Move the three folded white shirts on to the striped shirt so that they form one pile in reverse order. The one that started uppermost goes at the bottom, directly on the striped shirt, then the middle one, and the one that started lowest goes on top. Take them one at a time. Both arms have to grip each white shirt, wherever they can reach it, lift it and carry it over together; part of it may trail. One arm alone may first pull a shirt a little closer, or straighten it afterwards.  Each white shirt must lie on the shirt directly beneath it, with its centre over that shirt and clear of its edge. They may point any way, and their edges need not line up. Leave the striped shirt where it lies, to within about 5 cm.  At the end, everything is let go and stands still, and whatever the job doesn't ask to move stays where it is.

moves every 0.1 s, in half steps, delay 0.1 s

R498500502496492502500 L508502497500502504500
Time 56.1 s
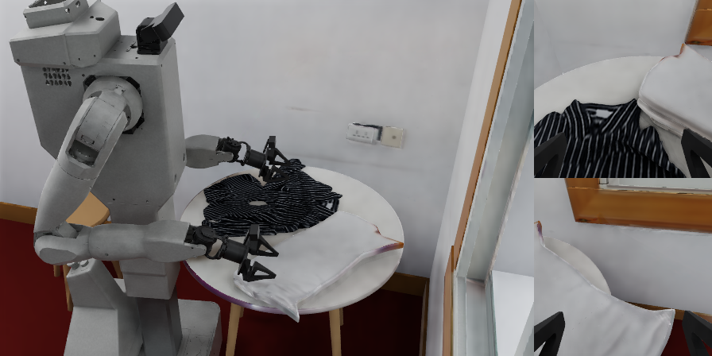C535 R510794555593534489489501401089e352786577 L526794675594534489488501401089e367787688

R494502501491484505500 L517504494503504506500
R491504505485468510495 L535502490505508511495
R489506505481464512495 L546500482506512515495
R490502501483470510500 L535496490505508507500
R490500499483472508495 L543494489505508507495
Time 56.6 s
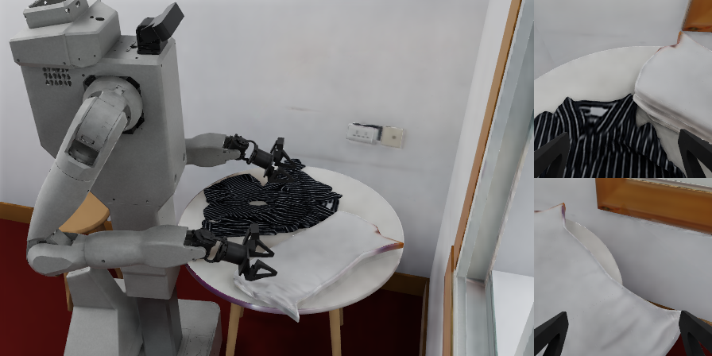C535 R509796558592539505508494401084e351785564 L531795673590542486484503401084e375790691

R490502503487474508495 L525504491503506510495
R490504503483468510500 L538508483506510515500
R490502501483470508500 L531496490503506508500
R490502501481468508495 L545494486505510511495
R494500501485472508495 L529498492503506508495e549506524
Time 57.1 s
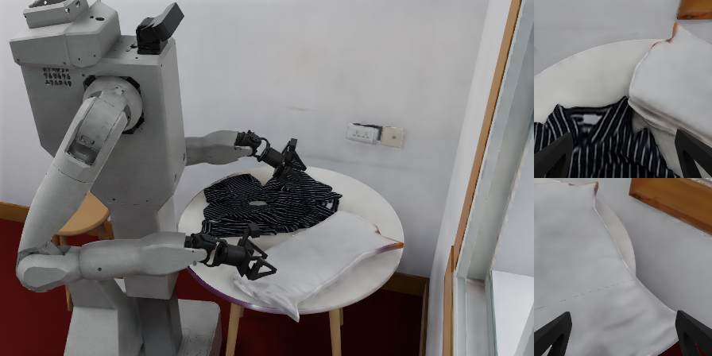C535 R506797560585547522533484407078e352780543 L539796670585550482477504403078e388793694

R494500503483468508500 L539506487506510513500
R494500501485472508500 L530500496505506507500
R492500503483466510495 L543500491508510513494
R496500499483472508495 L529498492503506508494
R494500503481466508500 L542500485505510511500
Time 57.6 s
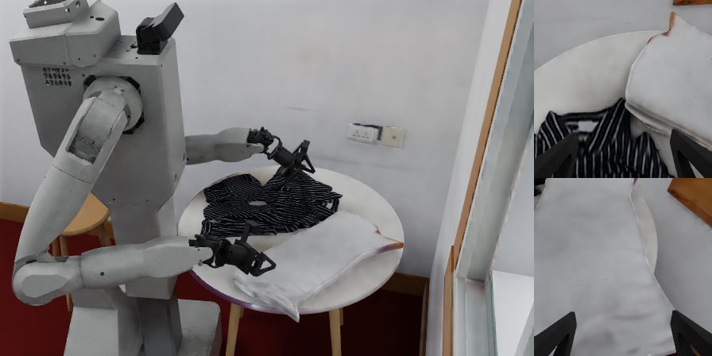C535 R504797563574556538557479420070e357774524 L546797666578559479470505405070e400794700

R496498499483472506500 L532498496505506507500
R492502501483466510495 L539504491508510515495e619444683
R498500496485472506495 L531498508507506509495e594446658
R494500501481464508500 L548502500510510517500e633426665
R498498496485474506500 L540504499510508515500e617432635
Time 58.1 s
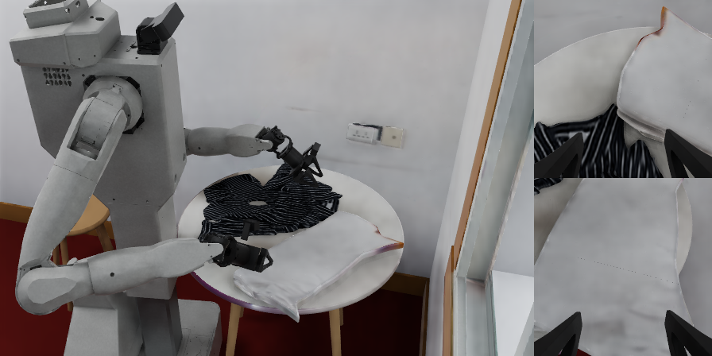C535 R501799565558566548577476441063e366765507 L551798662573564475465504406063e415790716

R494498501479460511495 L559502501512512519495e647416627
R494500503477458511495 L575502501515514522495e672396622
R496498499479462509500 L563498508512510517500e641406597
R507490489480466504496 L575498507515512520495e651400580
R505496489484472504495 L560496511512508515495e621412566
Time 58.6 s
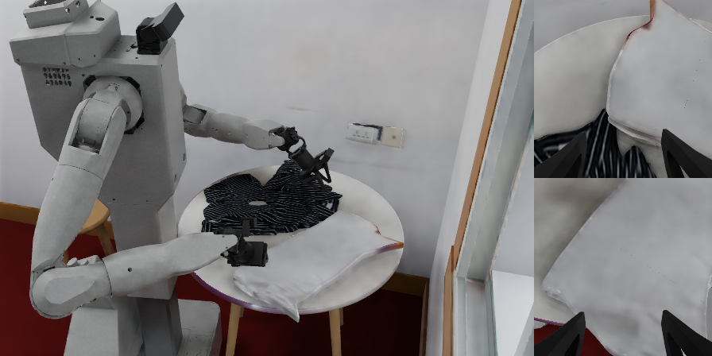C535 R497800568535577553593477471057e379757495 L558800657563573472457503410057e436779734

R500500500485470508500 L571498507512510519500e633406548
R500498498485474506500 L558496509510508513500e606418541
R500498500485470506500 L571498503510510517500e620410527
R505496493484472504500 L557496507508506513500e596422524
R507498493483470506500 L570498499510510517500e610414511
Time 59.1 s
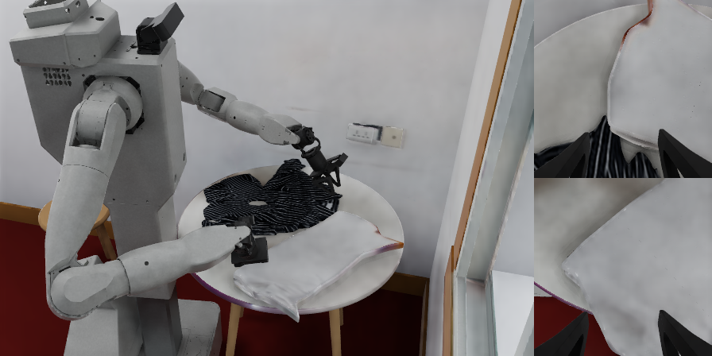C535 R495802570515585551599483499053e391754490 L566802656553580473451503413053e455766741

R503498496487474506500 L557494501507506511500e590424511
R502508500483464506493 L566504498508510515492e600418498
R498520502479454509493 L574514493508512519492e611412484
R501534506479456511500 L574530495508512519500e603422473
R509540505483462508500e563518522 L572546495508512519500e598430464
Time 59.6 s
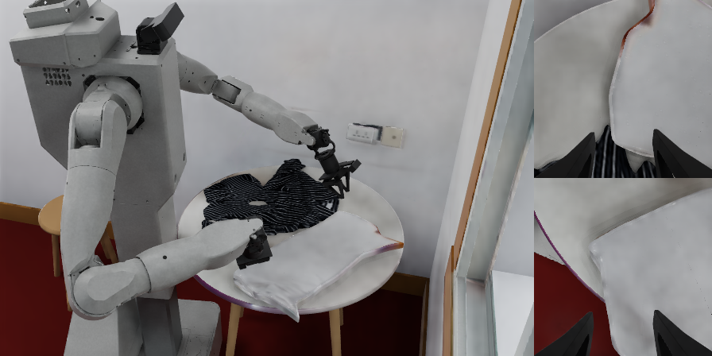C535 R491807571493591540595494532045e403755491 L573806654543586474445502416045e470754741

R512530501488476503500 L562542496508508515500e582440466
R510516497492488501500 L552532494505506511500e569448469
R509504491494496499500 L537510493503504506500e546464480
R507498493e509490495 L528490499
R503498494e505490493 L516482498
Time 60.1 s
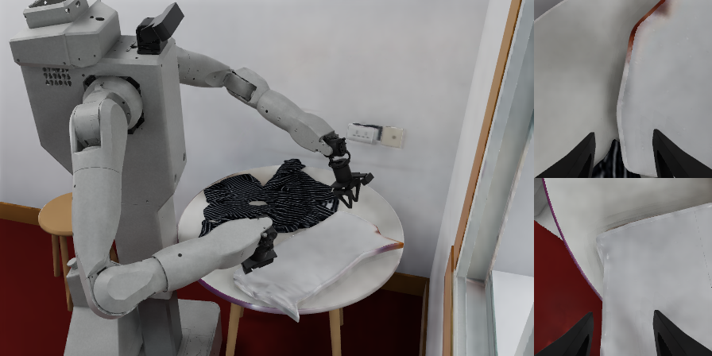C535 R492814572484594531588499547045e411758494 L581815653533591476441500419045e482745737

R503496492 L504492500
R505496489
R505496491
R503496496
R501498496
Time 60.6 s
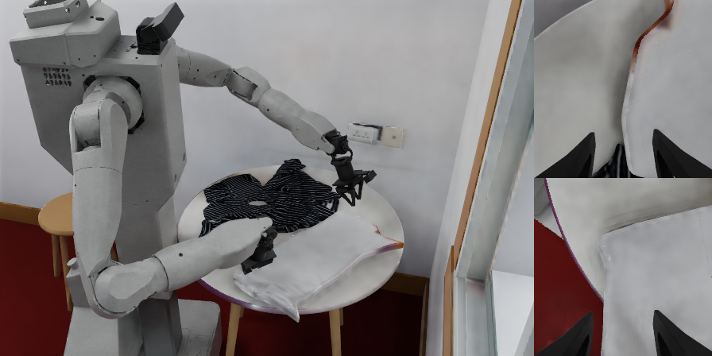C535 R491814572484594531588500547045e411757494 L582814653534591476441501419045e483744736

hold
hold
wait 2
R496514499 L496514502
R491528495500498500500 L490528503500498500500
R487548494 L485548506
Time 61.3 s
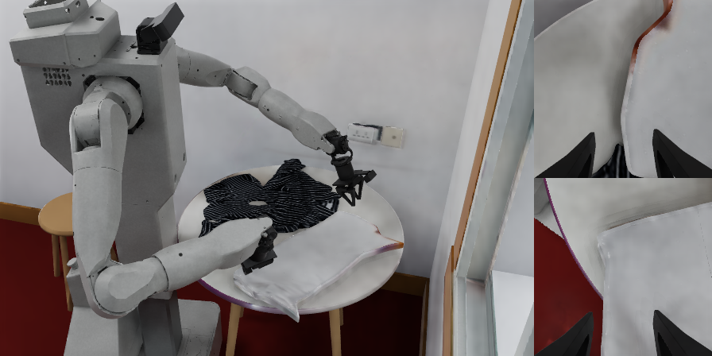C535 R492814572485594531588499547045e411757494 L582814653535590475441500419045e483744737

R483560490500496502500 L476566505500496500500e499498504
R481562496e492504501 L480568504e504492501
R486554500e497504504 L491550505
R494538501 L515518504
R502526500 L514516500
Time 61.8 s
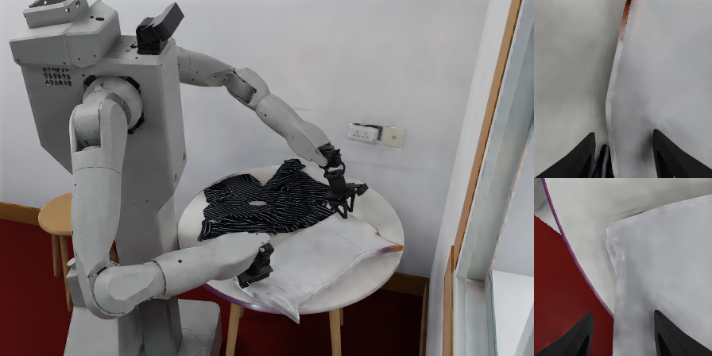C535 R489827570482594530587500549045e409758494 L577828654534591475443499418045e482745737

R502518502500502500460 L501514494500502500460e513488494
R502512500500502500460 L497510492500502500460e516482498
R494510497498500502469 L502504500502500500470
R500506504502500498490 L501500496498500500490
R500504504500500500492 L500504498500500500491
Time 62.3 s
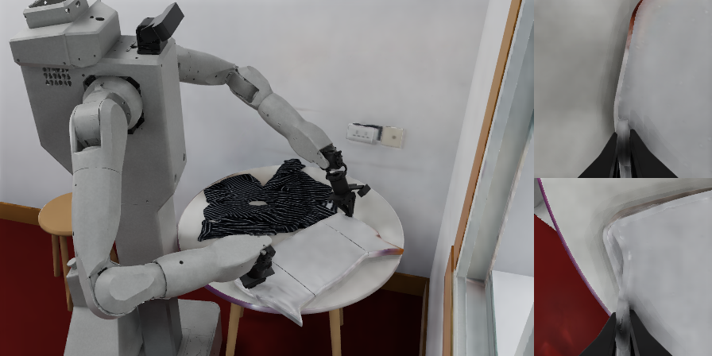C535 R490828569483594530587500549009e409759495 L579829655535590476443501418010e484743736

R500504504500500500492 L500504498500500500491e512484499
R500504502500500500492 L500504498500500500491e512484499
R498504502 L500498496
hold
hold
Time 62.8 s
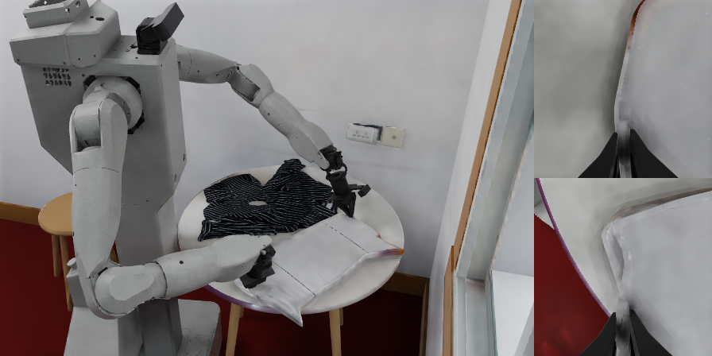C535 R490828570483594530587500549009e409759495 L580830655536590476443501418010e486741736

hold
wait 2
R500486502 L500486498
R502470502 L498470496
R504430503 L493430495
R511394505 L493394491
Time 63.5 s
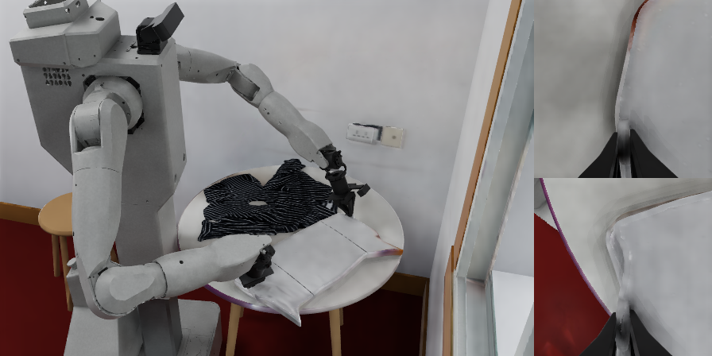C535 R488827570481594529587502549009e410758495 L579828655536591478443502418010e486740737

R519368504501500494492 L501368488e510440535
R520364500501500494492 L503362490e514432533
R507390495 L506382497
R503414494e522450469 L506402503
R503444490e521452471 L509438511
